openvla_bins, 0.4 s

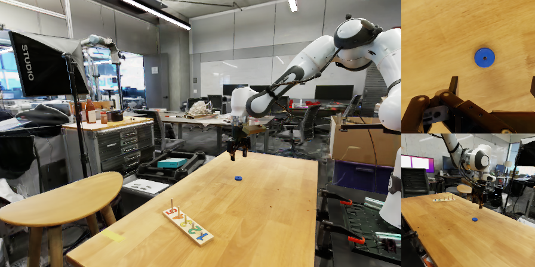R 189 126 1029, 1 98 20, -76 13 -64, 84. Camera 441, -1 -98 -20

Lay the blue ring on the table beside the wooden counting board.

done
